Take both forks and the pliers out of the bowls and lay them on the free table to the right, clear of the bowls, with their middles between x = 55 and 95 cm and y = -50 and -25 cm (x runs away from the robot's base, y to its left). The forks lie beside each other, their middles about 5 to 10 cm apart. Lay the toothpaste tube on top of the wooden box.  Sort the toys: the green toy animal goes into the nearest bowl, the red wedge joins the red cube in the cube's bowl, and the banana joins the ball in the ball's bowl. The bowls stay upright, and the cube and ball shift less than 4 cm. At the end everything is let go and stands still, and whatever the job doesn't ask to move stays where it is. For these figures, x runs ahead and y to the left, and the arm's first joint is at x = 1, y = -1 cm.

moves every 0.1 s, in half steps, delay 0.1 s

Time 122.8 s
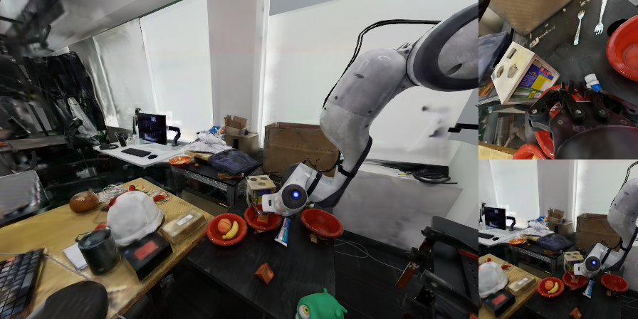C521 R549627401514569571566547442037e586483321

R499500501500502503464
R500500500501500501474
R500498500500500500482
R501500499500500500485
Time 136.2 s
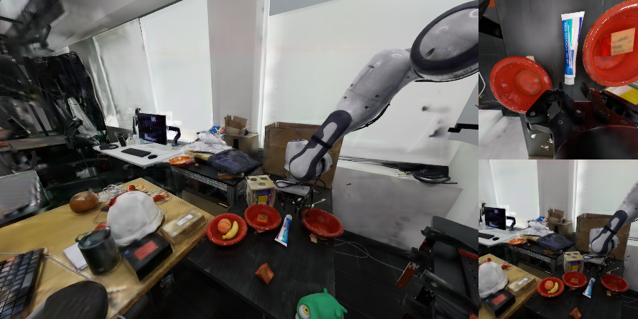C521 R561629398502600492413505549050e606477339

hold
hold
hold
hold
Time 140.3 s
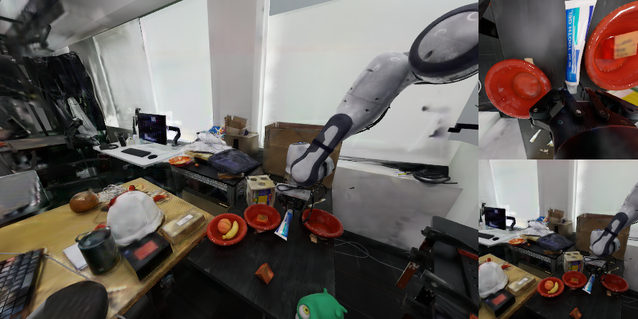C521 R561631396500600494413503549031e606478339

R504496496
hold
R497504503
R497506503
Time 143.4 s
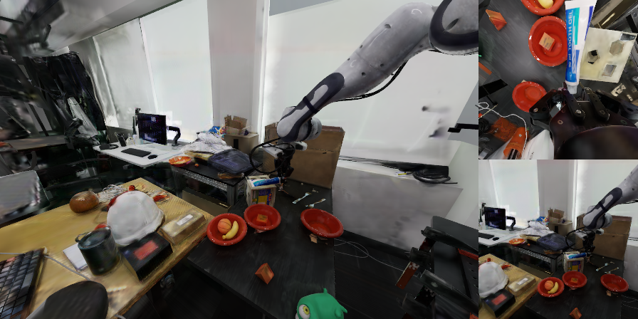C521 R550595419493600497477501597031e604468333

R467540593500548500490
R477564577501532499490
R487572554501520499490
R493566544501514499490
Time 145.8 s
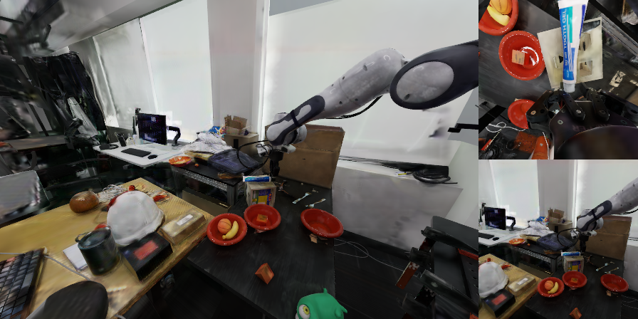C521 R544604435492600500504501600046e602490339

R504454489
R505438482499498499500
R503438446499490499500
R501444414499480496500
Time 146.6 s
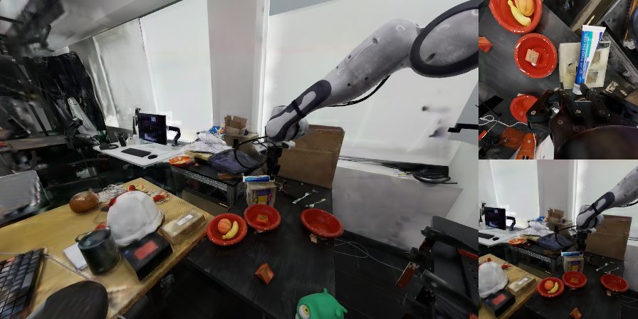C521 R538597422493600502482497598046e600475333

R503514329506388489506
R506518337506386489506
R505520346506384489507
R502524351505384488500
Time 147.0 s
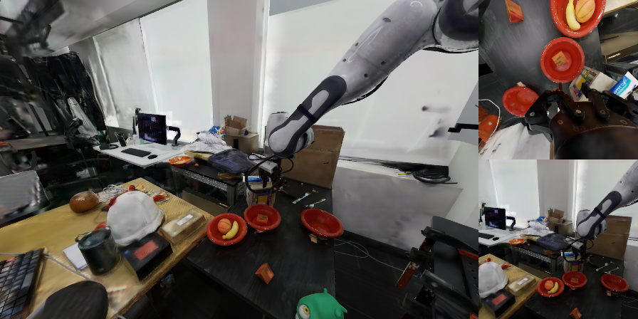C521 R533602399496600503434495575052e598466326

R499526357504384489505
R496530359502384487500
R494532364502384487505
R494534369504384486500
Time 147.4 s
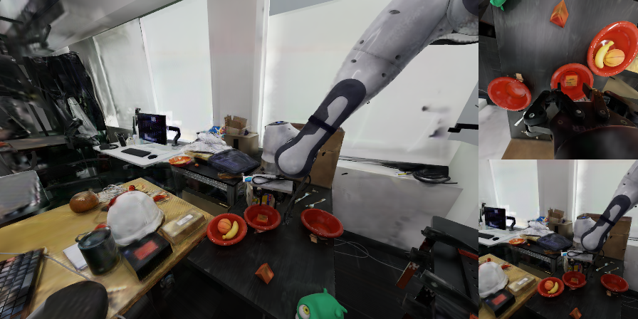C521 R529608377500600505403499526058e595463321

R492536373502384485500
R489540376502384485500
R485546380500388484500
R482554383498392486500
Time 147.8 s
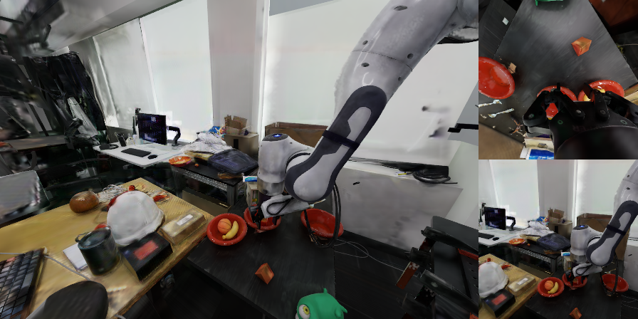C521 R524614356503600507405506468060e591464317

R482558393498410486500
R483558403498426489500
R487548428499448493500
R487540450500462494500
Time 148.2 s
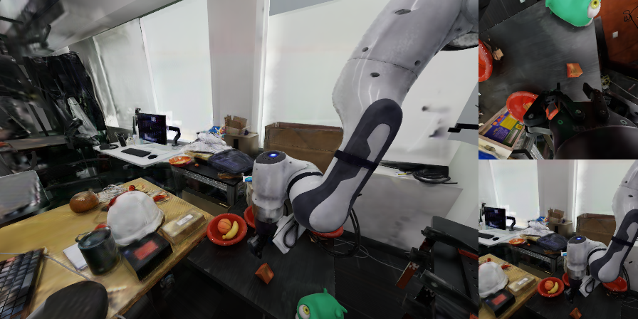C521 R520621338506599508428510431060e586467312

R494526481500478497500
R499516501501486499500
R502510514501492499500
R505508517501494499500
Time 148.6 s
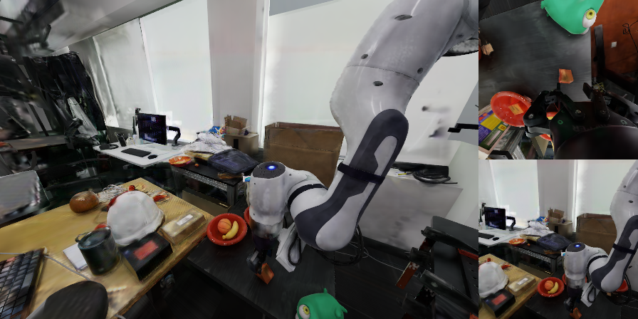C521 R519624331507599508436510424060e584469310

R505506517501494499500
R506508516501494499500
R506508516
R505506512
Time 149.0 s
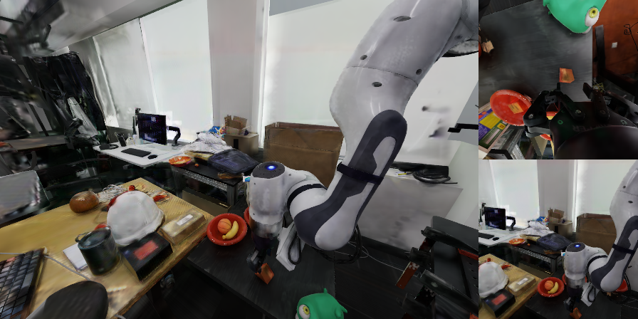C521 R519625332507599509437511423060e584470310

R502504506
hold
hold
hold
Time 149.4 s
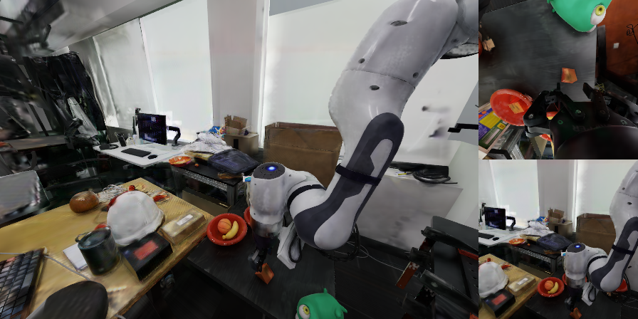C521 R519626334507599509438511422060e583471310

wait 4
R501516499500502500500
R503536497500504500500
R504552499
R504564502500506500500
R503566503500506500500
R498562504500508500500
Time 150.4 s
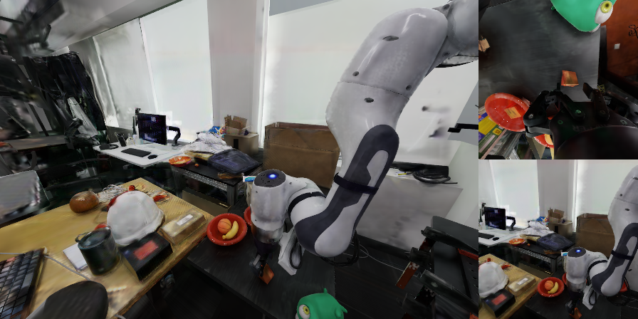C521 R521632333507599509438511422060e582474311

R497552505500506500500
R494544505501506501500
R494534505501506501500
R494526502501506501500
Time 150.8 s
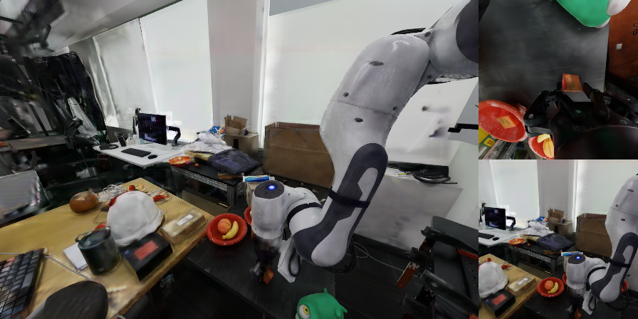C521 R521639334507599508438511422060e580481311

R496518501501506501500
R496510501500506500500
R497506500500506500500
R497502500500506500500
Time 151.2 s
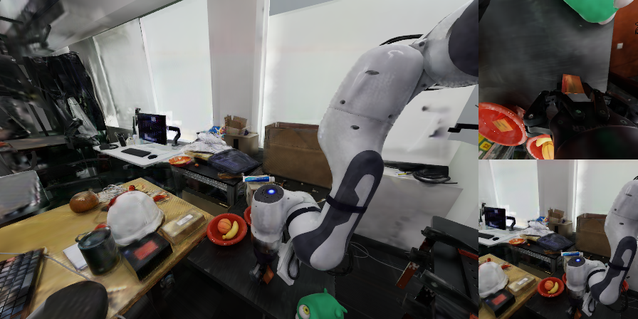C521 R521641334507599508438511422060e580483312

R499502499500506500460
R500502500500506500460
R501502499500506500460
R501502499500506500460
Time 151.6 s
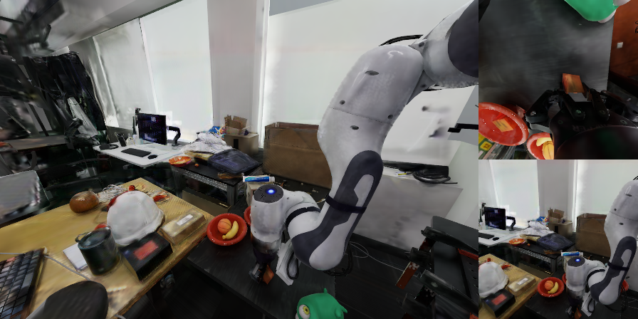C521 R520641334507599509437511423045e580483312

R501502499500504500460
R503504497500502500460
R503504497501502499460
R503504497
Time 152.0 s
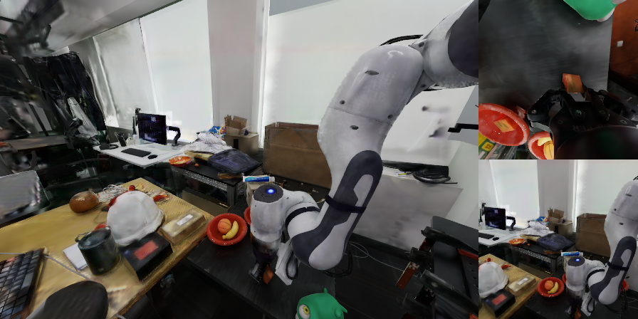C521 R520641335507599509436511424041e579483311

R503504497
R503504497
R503504497
R501494499
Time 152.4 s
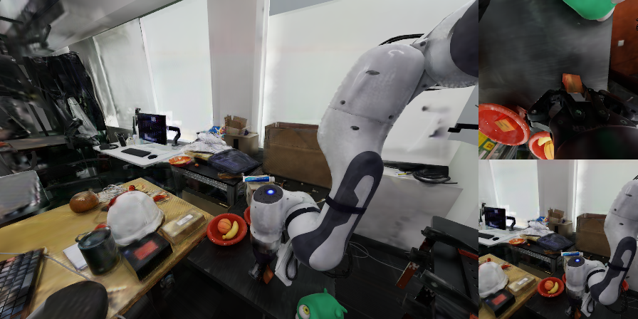C521 R520641335507599509436512424041e579483311

R503486500
R502468509
R505448517
R505438527
R509430532
R514440525
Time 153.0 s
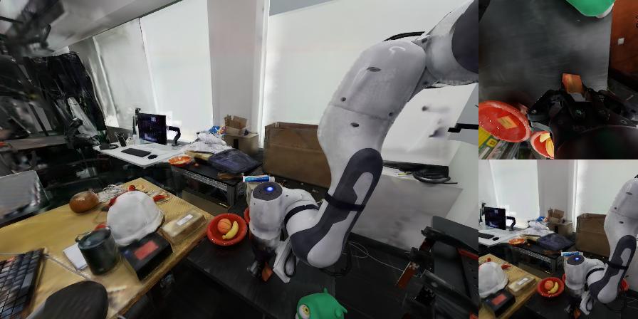C521 R519639337506599510435511425041e580482311

R518452514496496496490
R518464503495494497490
R514470495495494497490
R513472494495494497490
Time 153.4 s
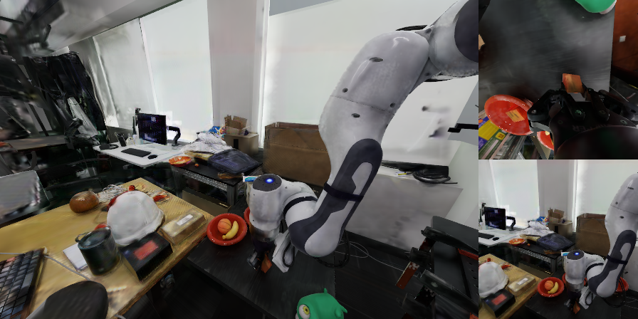C521 R519636340506599510434512426041e581479312

R510472494495494497490
R510472496496496498490
R508478501
R507488499
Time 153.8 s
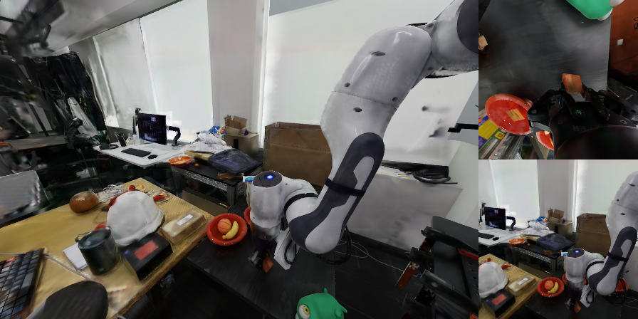C521 R520633339507599509435511424041e582477313

R504496499
R500504497
R499506499
R496506501
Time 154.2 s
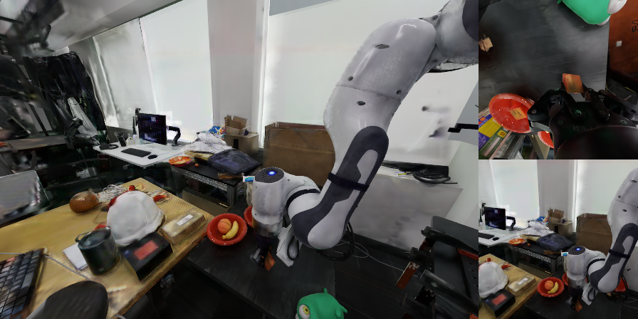C521 R522631339507599508436511424041e583475313

R494506502
R494506502
R494506502
R494506502
R494506502
R494506502
R494506502
R496506501
R497506503
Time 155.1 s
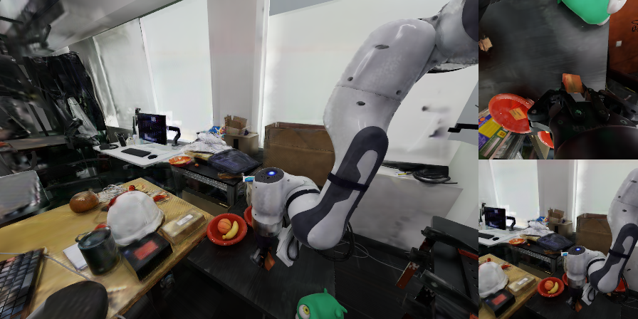C521 R521632339507599508436511424041e583475313

R499504501
hold
hold
hold
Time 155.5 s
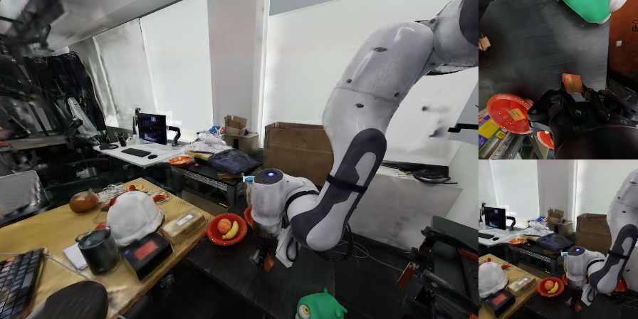C521 R521632339507599508436511424041e583476314

hold
R506486522
R512474540503504500490
R519452579509518498490
R526432611513530497490
R529418638523552496490
R531412649530568498490
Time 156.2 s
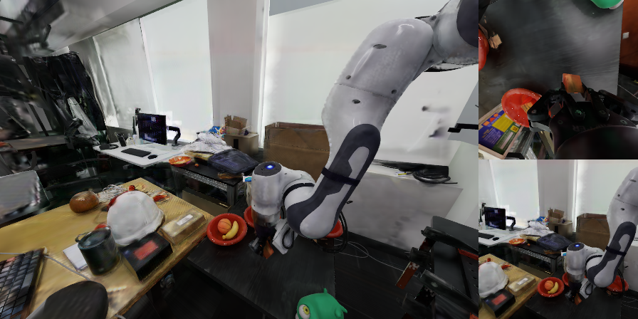C521 R522628351508599512429514431041e584475314

R529420656537578499490
R526434653541582501490
R523458653544584507490
R519480654546584510490
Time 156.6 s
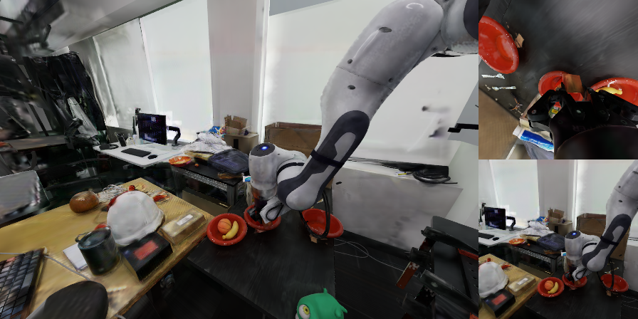C521 R526617375515596526409523466041e584473312

R518518641545576511490
R516548630543566513490
R513574596535548509490
R510588566528534505490
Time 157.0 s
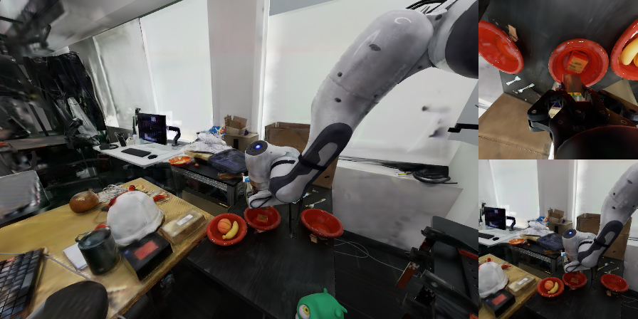C521 R529616396521590539402520507041e580480310

R503586537520520501490
R497578518513512499490
R494566508507506499490
R494556505504504499490
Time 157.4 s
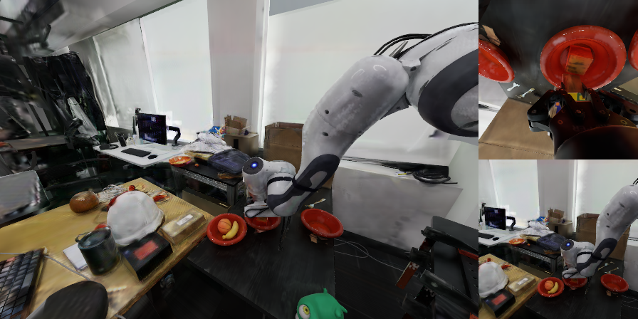C521 R529627400523586545403517518041e577494309

R498548507
R502542506
R507530507
R508520509
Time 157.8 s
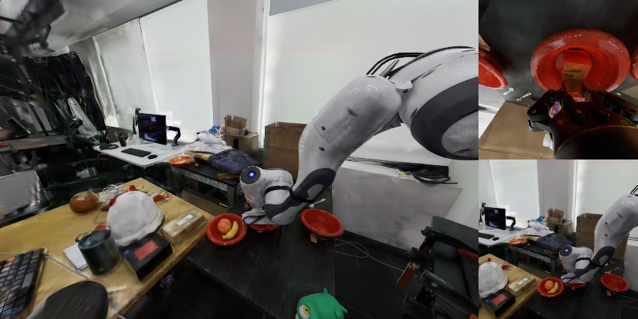C521 R527634399523586546403517518041e576500309

R511512509500504497514
R512506511500504497513
R514506509500504497513
R515506508500504497507
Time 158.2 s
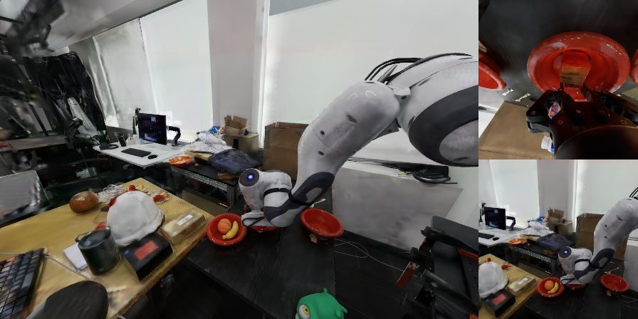C521 R527635400524586546403517518050e576503309

R514508506
R510506505
R505504503
hold
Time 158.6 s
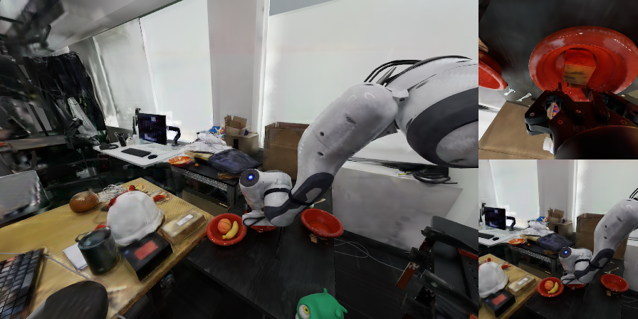C521 R529636401525585546404518520054e577503310

hold
R497498497
R499498496
R499500496
R499500496
R499500496
R499500496
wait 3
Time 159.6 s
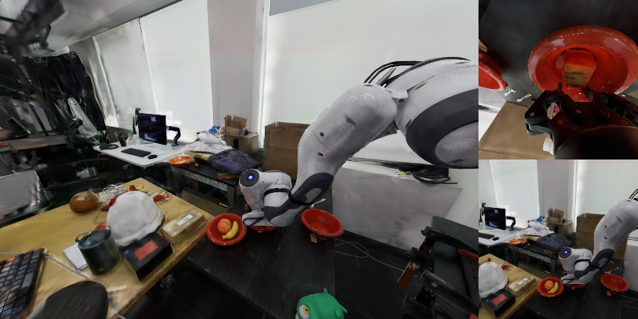C521 R528636401525585546404518520054e577503310

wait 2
R499488499
R496480496
R493470493
R492460491
R494454490
R497450487
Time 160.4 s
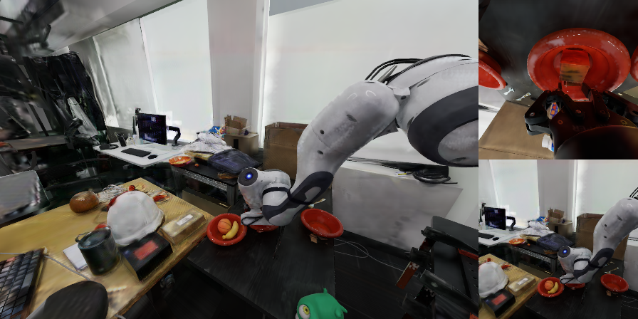C521 R526634400525585546403517520054e576502309

R501446480497498497500
R504440475495494497500
R512432447486480491500
R516424422480466486500
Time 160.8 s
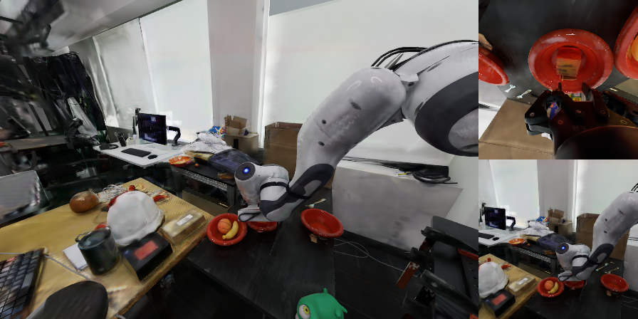C521 R524628399524585546403517519054e576497308

R525430387467442478500
R531436363459424475500
R542450348452410476510
R549462344450404477510
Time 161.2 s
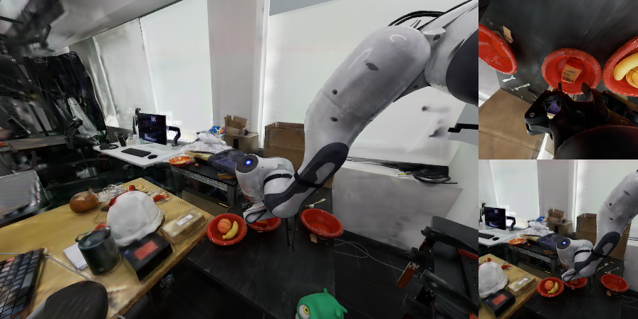C521 R524620386523588541405529491055e577484306

R555472345450400480513
R559476349451398484506
R560482351454396487510
R560484353457396490506
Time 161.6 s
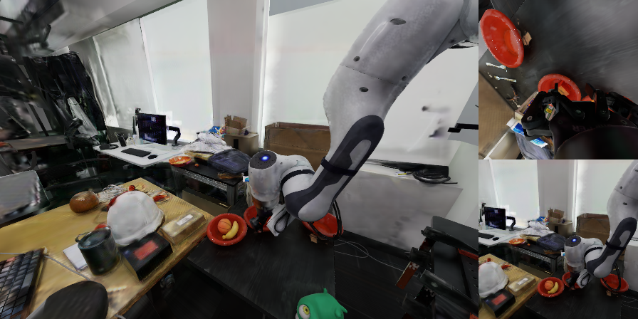C521 R529619364517594529425532442070e582470307

R561486355459394493509
R561488358460394498506
R561492361463394501506
R562494365466394504500
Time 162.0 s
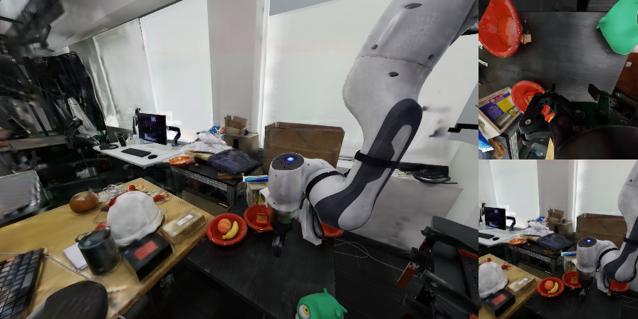C521 R535620343511598516466519408081e588462311

R565496365470398508500
R565498365474404510500
R566498375480424510500
R561498385484440509500
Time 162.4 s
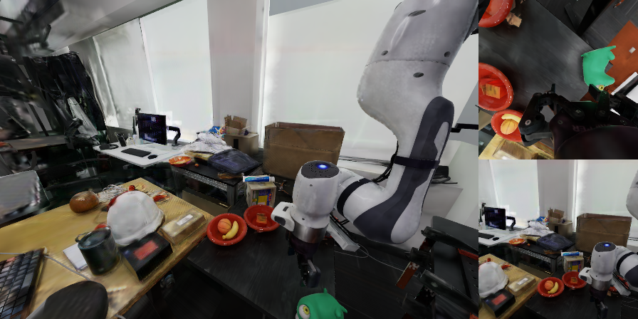C521 R544623323504600505514505401083e592460314

R549494411488460508500
R539494436495474507500
R523490466498486507500
R514486485500492506500
